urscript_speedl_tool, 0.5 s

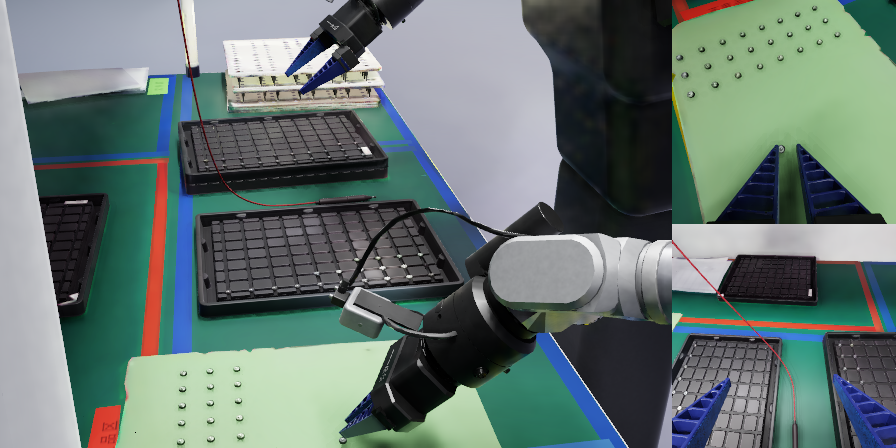R -61 386 1306, -78 58 -23, -27 2 96, 103. L 14 596 725, -68 71 20, 28 0 96, 20. Camera 616, 0 44 90, 100 0 0

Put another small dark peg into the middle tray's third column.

speedl(in_tool([0.000, 0.000, 0.000, 0.00, 0.00, 0.00]), a=5) # right
rq_move(0) # right
speedl(in_tool([-0.014, -0.007, 0.012, 0.00, 0.00, 0.00]), a=5) # left
rq_move(204) # left
